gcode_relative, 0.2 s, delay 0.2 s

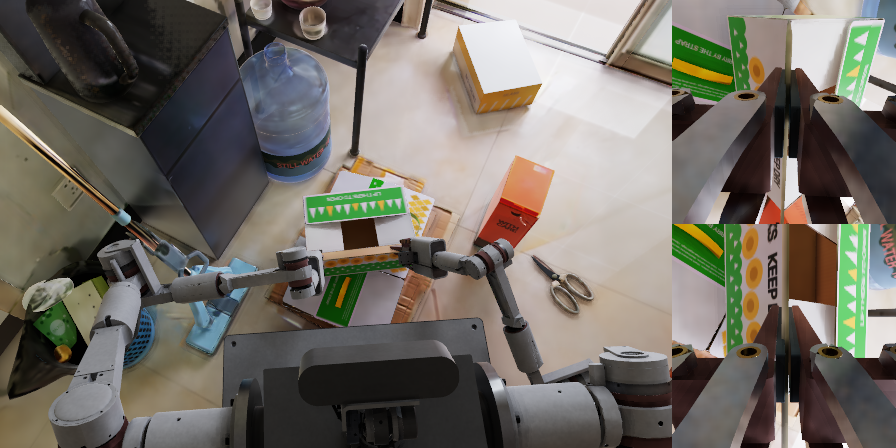R 441 -128 281, 47 36 -81, 85 5 52, 2. L 425 67 291, 52 -9 -85, 86 4 52, 2. Camera -31 40 1503, 41 -2 -91, -7 -100 -1

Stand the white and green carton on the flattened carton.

T1 G91 G1 X-5.4 Y-0.1 Z-10.7 A0.1 B4.3 C-0.1 S0.0
T2 G91 G1 X-4.0 Y-0.1 Z-11.1 A-0.3 B4.0 C0.0 S0.0
